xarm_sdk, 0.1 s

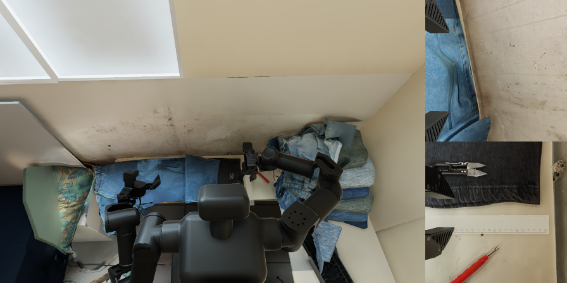R 366 -185 43, 0 0 -100, -3 -100 0, 45. L 381 344 141, 80 -21 -57, -26 -97 1, 108. Camera -134 41 1251, 53 -3 -84, -4 -100 1
right.set_servo_cartesian([366.4, -185.1, 43.5, -179.9, -0.1, -1.5])
right.set_gripper_position(354)
left.set_servo_cartesian([381.2, 343.7, 141.2, 179.5, -55.6, -14.3])
left.set_gripper_position(850)

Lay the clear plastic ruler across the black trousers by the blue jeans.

right.set_servo_cartesian([364.6, -195.7, 42.6, -180.0, 0.1, -1.6])
right.set_gripper_position(365)
